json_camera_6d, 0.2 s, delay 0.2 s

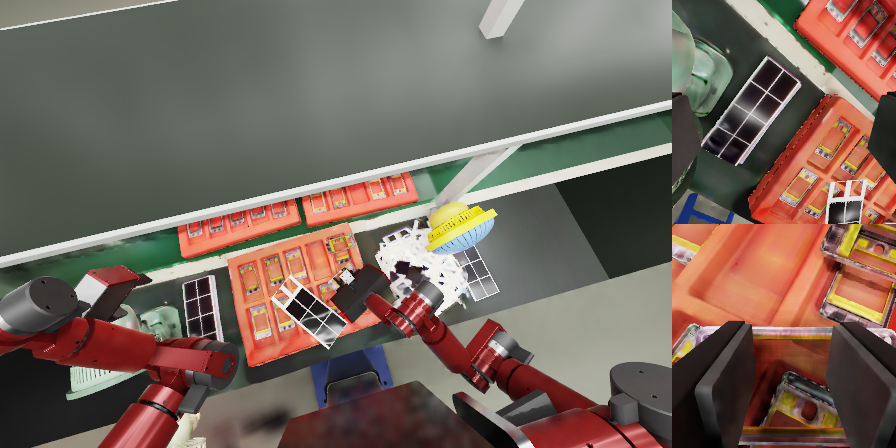R 22 163 799, -43 -20 88, 73 -65 21, 32. L -460 160 584, -8 5 100, 57 -82 9, 78. Camera 904, 0 -31 -95
{"right": {"position": [0.022, 0.163, 0.799], "rotation": [-0.529, -0.735, -0.424, 0.730, -0.649, 0.214], "gripper": 0.032}, "left": {"position": [-0.460, 0.160, 0.584], "rotation": [-0.819, -0.572, -0.038, 0.568, -0.818, 0.091], "gripper": 0.078}}

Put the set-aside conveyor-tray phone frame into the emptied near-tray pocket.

{"right": {"position": [0.021, 0.161, 0.797], "rotation": [-0.529, -0.736, -0.424, 0.730, -0.649, 0.215], "gripper": 0.038}, "left": {"position": [-0.460, 0.160, 0.584], "rotation": [-0.819, -0.572, -0.038, 0.568, -0.818, 0.091], "gripper": 0.078}}
